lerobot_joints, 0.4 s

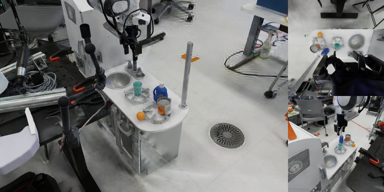R joints 1 42 1 -113 -4 156 1, 593 22 239, -1 0 -100, -7 100 0, 70. Camera 85 -890 865, 41 65 -64, 84 -54 0
{"j1.pos": 0.8, "j2.pos": 42.4, "j3.pos": 0.8, "j4.pos": -113.1, "j5.pos": -3.9, "j6.pos": 155.5, "j7.pos": 1.5, "grip.pos": 80}

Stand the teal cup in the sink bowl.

{"j1.pos": -1.0, "j2.pos": 53.1, "j3.pos": 0.6, "j4.pos": -105.0, "j5.pos": -4.2, "j6.pos": 158.8, "j7.pos": -0.9, "grip.pos": 81}
